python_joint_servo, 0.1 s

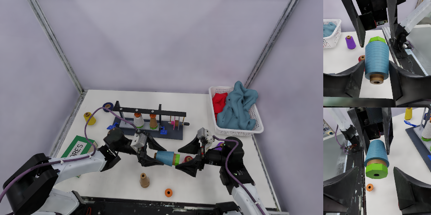R joints 9 47 29 5 -73 3, 179 -118 230, 15 99 -7, 95 -16 -27, 76. L joints -40 85 37 52 59 -4, 188 -45 215, -16 -99 4, -99 16 2, 52. Camera -73 -54 849, 63 3 -77, 5 -100 0
right.servo_j([0.150, 0.821, 0.508, 0.092, -1.270, 0.060])
right.gripper.move(0.076)
left.servo_j([-0.701, 1.486, 0.653, 0.906, 1.034, -0.071])
left.gripper.move(0.052)

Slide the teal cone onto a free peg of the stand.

right.servo_j([0.149, 0.826, 0.504, 0.086, -1.271, 0.060])
right.gripper.move(0.077)
left.servo_j([-0.702, 1.478, 0.658, 0.920, 1.034, -0.070])
left.gripper.move(0.012)
